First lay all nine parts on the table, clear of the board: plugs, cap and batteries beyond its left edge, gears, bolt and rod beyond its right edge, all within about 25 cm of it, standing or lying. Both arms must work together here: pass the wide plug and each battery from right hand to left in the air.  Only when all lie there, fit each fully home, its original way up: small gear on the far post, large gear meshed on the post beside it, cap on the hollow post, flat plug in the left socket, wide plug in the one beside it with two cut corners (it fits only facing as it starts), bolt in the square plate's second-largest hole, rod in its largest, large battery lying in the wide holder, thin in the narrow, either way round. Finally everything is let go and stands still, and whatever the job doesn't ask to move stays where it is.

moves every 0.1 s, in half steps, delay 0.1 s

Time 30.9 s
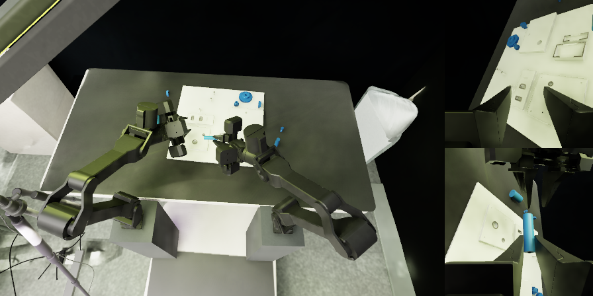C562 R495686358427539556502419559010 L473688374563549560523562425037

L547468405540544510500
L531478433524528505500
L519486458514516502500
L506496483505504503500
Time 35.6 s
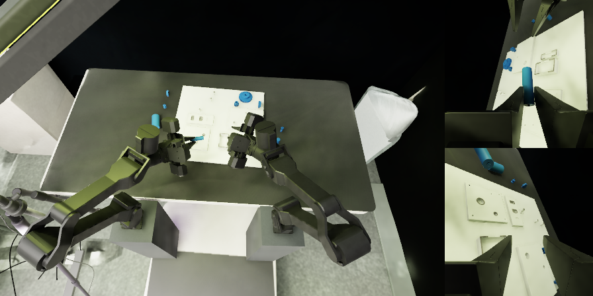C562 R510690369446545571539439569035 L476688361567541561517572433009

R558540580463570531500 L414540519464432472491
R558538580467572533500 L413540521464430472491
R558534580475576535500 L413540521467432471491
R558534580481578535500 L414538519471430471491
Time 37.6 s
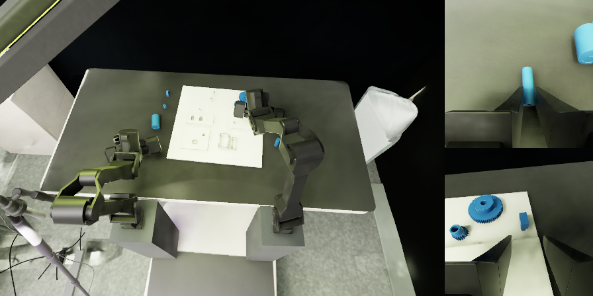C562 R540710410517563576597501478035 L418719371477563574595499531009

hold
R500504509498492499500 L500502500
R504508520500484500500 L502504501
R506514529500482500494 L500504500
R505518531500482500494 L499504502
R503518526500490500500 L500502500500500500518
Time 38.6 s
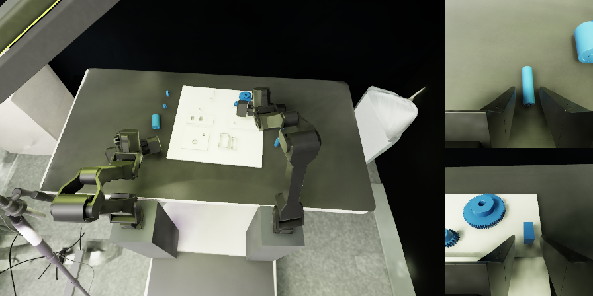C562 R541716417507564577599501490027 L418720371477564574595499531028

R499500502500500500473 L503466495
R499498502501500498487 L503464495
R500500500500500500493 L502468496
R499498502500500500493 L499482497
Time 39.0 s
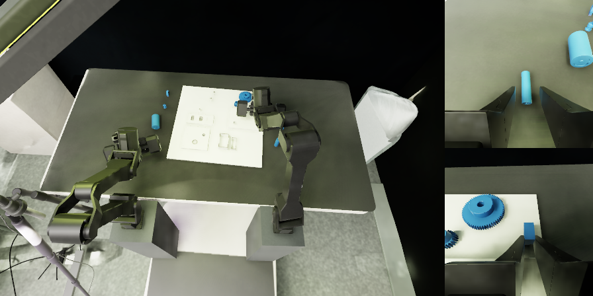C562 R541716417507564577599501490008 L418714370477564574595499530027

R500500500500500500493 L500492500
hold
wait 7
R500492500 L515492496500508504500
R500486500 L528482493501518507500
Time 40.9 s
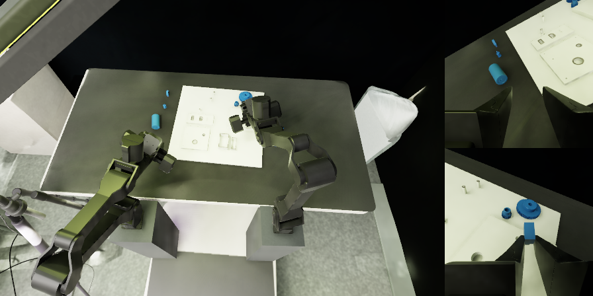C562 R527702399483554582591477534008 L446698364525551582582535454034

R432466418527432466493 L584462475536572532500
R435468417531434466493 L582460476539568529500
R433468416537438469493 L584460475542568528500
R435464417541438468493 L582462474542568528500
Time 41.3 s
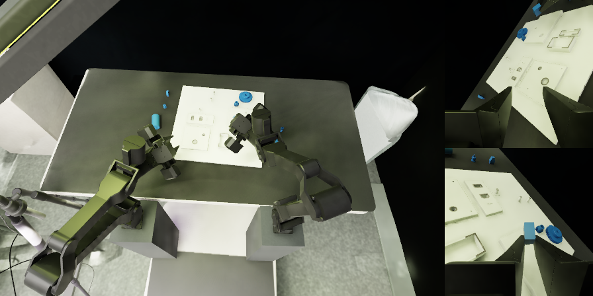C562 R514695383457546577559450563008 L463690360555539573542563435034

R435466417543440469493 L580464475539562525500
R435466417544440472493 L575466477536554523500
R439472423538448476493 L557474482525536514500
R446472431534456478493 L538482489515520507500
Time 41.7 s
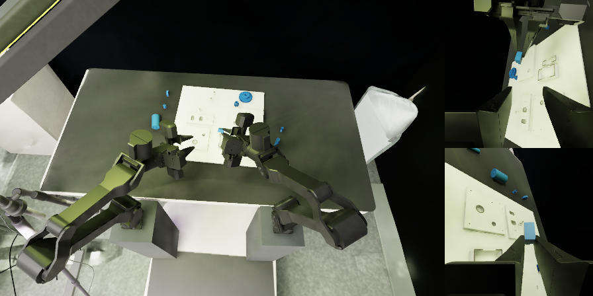C562 R501689366434536566519423561008 L479683356576533556505583444034

R463480452522472486493 L518492495505508503500
R478488468512484492493 L504498500
R491496487504494497493
R497498496
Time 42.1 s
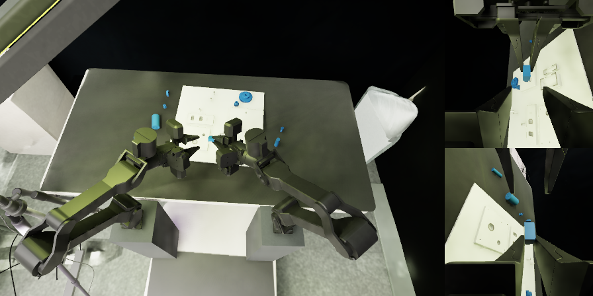C562 R494686357425534557502415553008 L482681355579532552500585447034

hold
hold
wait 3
L510502502
L519504507
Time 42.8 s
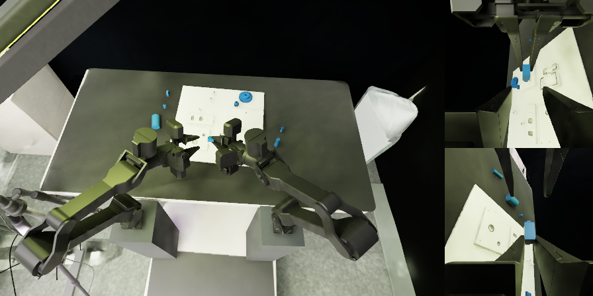C562 R494685357425534557501415553008 L483681355579532552500585447034

L527506513498502499494
L532506517499500497494
L528506515
L521506512
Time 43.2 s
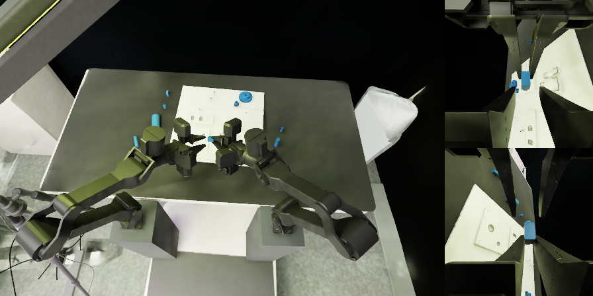C562 R494685357425534557501415553008 L488683357579532551500585447028

L511504510
L506500505
L504498502500500500471
L500498500500500500471
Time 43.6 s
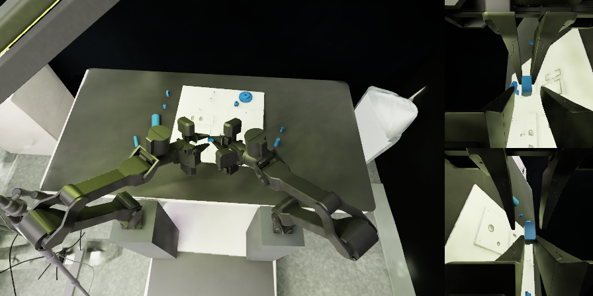C562 R494685357425534557501415553008 L490684359579532551500585447021

L500498500500500500486
L500500500500500500493
L500498500500500500493
L500500500500500500493
hold
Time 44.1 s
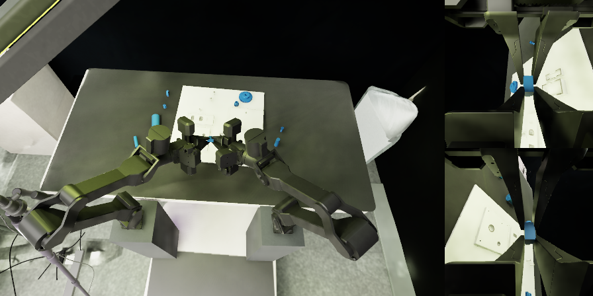C562 R494685357425534557501415553008 L490684359579532552500585447008

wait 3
R501502498500500500520
R500500500502500501520
R498500499500500500518
hold
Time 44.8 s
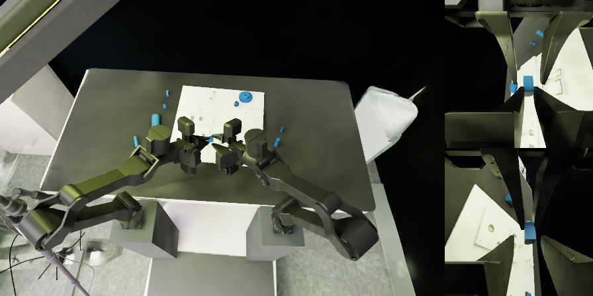C562 R494685357425533557502415552028 L490684359579532552500585447008

hold
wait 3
R503502499
R504500497
R515496492 L497498496
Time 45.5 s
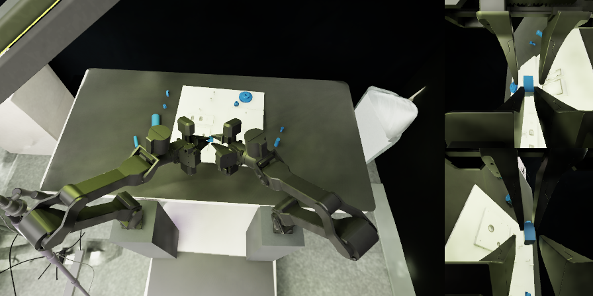C562 R494685357425534557501415552026 L490684359579532552500585447008

R524492487 L494498495
R531498504489510504512 L474502494496496500493
R536506523480516506512 L456506495490492498493
R537520557462532511505 L436526505476478491493
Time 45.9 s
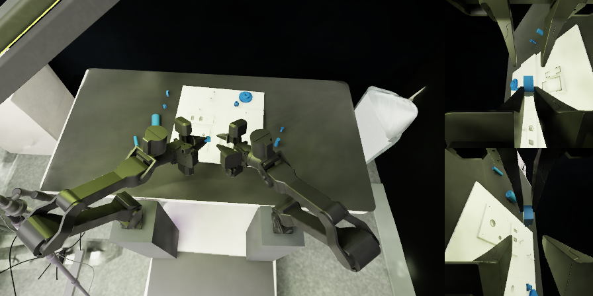C562 R499685357427535559505417556037 L487683358578533553501584446008

R534532580452542513500 L423538519466464484493
R530536591446550517500 L417550527455450479493
R529536593443552518500 L415550531449444476493
R529536593443556518500 L417550532446442473493
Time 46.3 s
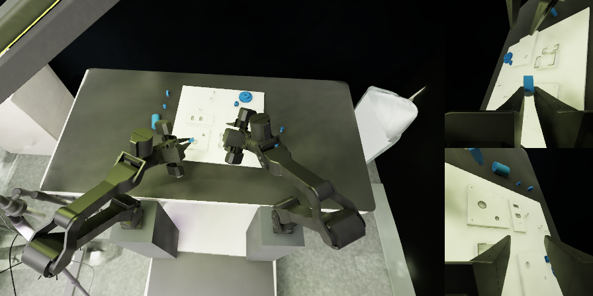C562 R505691372442550564531441574037 L471691362566540563527566430008

R529536593445558519500 L415546536450438470493
R528538592450560517500 L417544532455438468493
R529536593455564516500 L418540530456438466493
R530536591457566517500 L420538529461440466493
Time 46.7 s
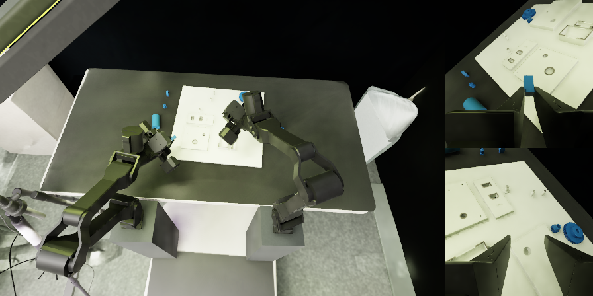C562 R511698391462568563567474569037 L454701368546552572568532434008

R531536594457566516500 L422538530462442467493
R528532586463558514500 L433546526472454474493
R525528578468550512500 L443548522480466482493
R516520556481530507500 L465546513489482490493
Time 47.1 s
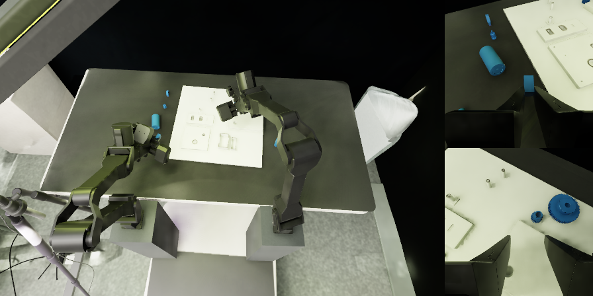C562 R516705409481582554592497538037 L439710372529562573592504460008

R511514538489518504500 L481540509494490493493
R505506518497506501500 L495528502
R502500505 L497516501
L501506498
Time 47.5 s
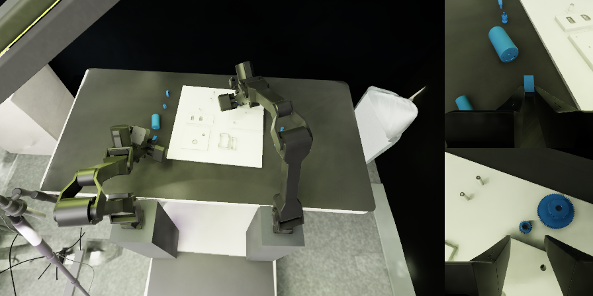C562 R518708416485585550596501527037 L435717374527563572594499466008

hold
hold
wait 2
R498508508 L502502501
R495516515 L503504499
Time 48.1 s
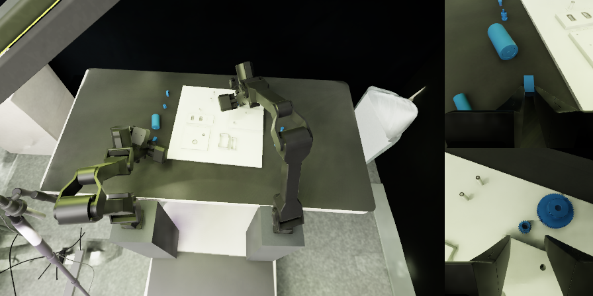C562 R518708416485585550596501527037 L435718373527564572594498466008

R494522522500500500495
R493526525500500500495 L501504498
R494528522 L500502500500500500518
R495524515 L500502500500500500518
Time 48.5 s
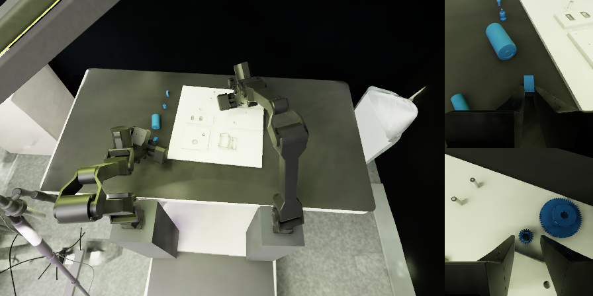C562 R517712420485585550596501527031 L435718373527563572594498466008

R497514507 L500498500500500500516
R498506504 L499496497
R501500503500500500469 L497480496
R501500503500500500469 L496464494
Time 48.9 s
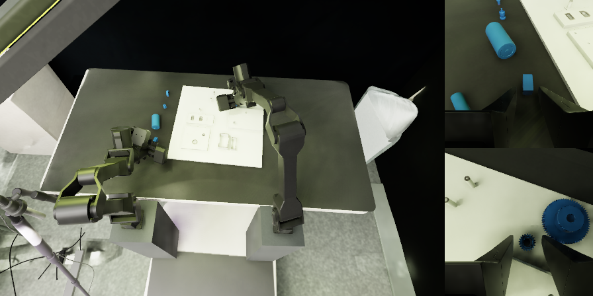C562 R517715421485585550596501527024 L435718373527564572594498466025

R499498502500500500483 L496464494
R500500500500500500490 L498470495
R500500500500500500490 L501482498
R502500501500500500490 L500492500
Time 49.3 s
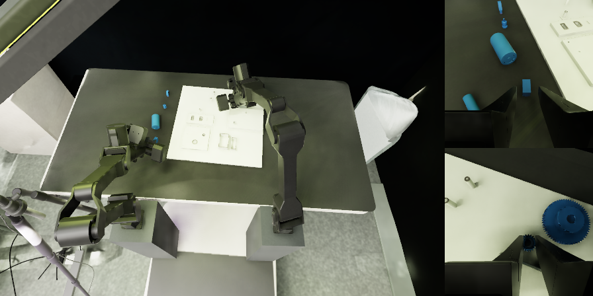C562 R517715421485585550596501527011 L435712372527564572594498466025

hold
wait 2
R498492499
R500486500
R509470495500502500490
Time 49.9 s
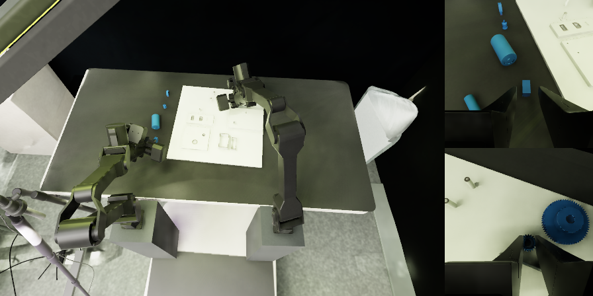C562 R517714421485585550596501527011 L435711372527564572594498466025

R525456489500504500490
R557462476500512500490
R584472466500518500490
R606492457498526499490
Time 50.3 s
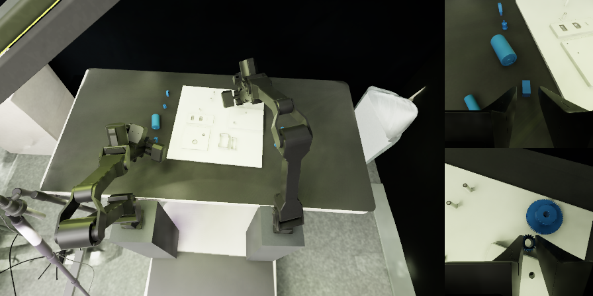C562 R524707418488585551598501522011 L435711372528564572594498466025

R614498454500530500490
R613510451499530502490
R607514455500526500490
R584528466500520500490
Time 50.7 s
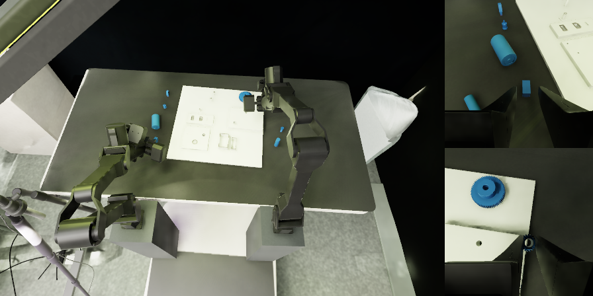C562 R547707409498585552600501502011 L435711372528564572594498466025

R563538474500514500490
R534540485
R519536493
R505524498
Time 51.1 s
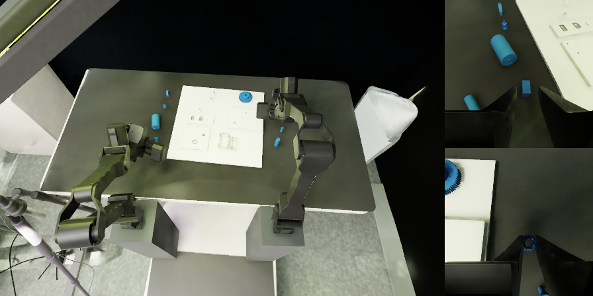C562 R558713405503585552600501493011 L435711372528564572594498466025

R501514498
R498506499
hold
hold
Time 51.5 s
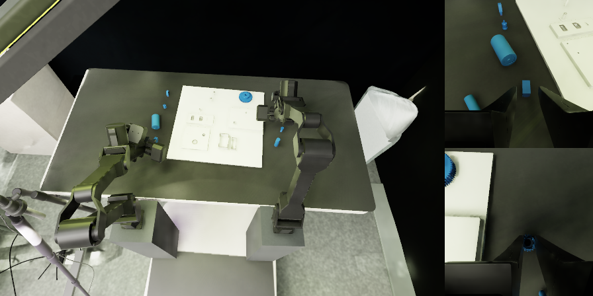C562 R558716404503585552600501494011 L435711372528564572594498466025

hold
R500502500
hold
R501504498
R499504497
R498502499498500499519
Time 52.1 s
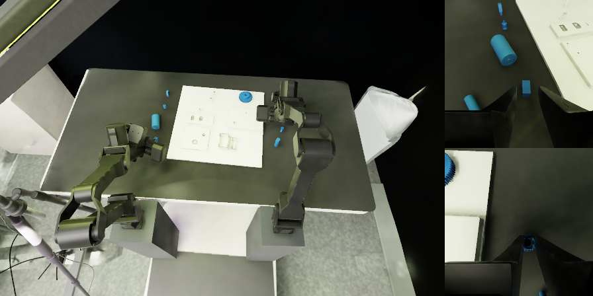C562 R558716404503585553600501494011 L435711372528564572594498466025

R500502500498500499519
R500500500500500500517
hold
hold
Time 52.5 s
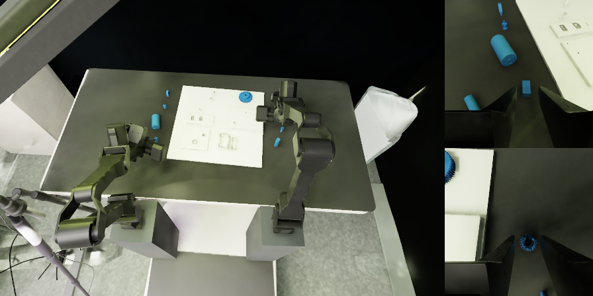C562 R558717404502585552600501494027 L435711372528564572594498466025

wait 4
R500498500
R501494498
R496476500
R490462502
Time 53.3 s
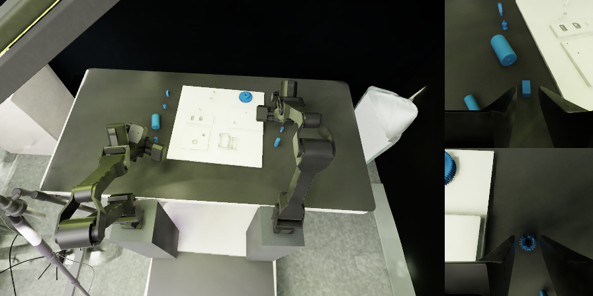C562 R558715404502585552600501494028 L435711372528564572594498466025

R461462522500492500525
R439468542500486500525
R414480561500478500513
R401490571500474500500
